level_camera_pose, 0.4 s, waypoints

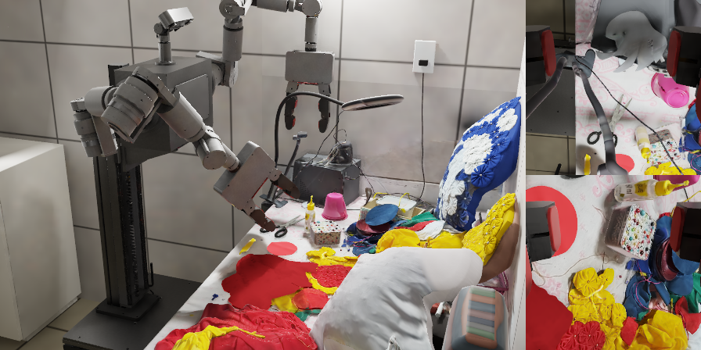R 58 747 1723, 48 69 54, 61 -71 37, 106. L 168 601 2187, -2 100 -3, 95 1 -31, 106. Camera 890, 0 34 94, 100 0 0
R514687681548569554561429537106 L542650797498600497595501469106

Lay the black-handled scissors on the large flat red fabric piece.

R514688695551561561566427517106
